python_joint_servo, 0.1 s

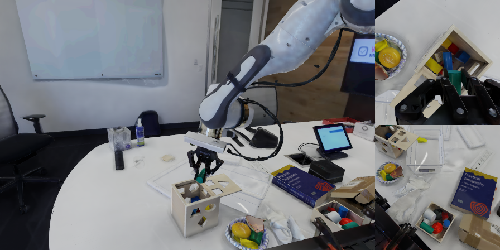R joints 27 33 6 -116 16 150 58, 489 357 200, -8 20 -98, 66 75 10, 28. Camera -147 609 661, 90 -28 -35, -29 -96 3
arm.servo_j([0.479, 0.576, 0.104, -2.027, 0.280, 2.622, 1.005])
arm.gripper.move(0.028)

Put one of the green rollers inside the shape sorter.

arm.servo_j([0.502, 0.651, 0.081, -1.928, 0.251, 2.573, 1.041])
arm.gripper.move(0.000)
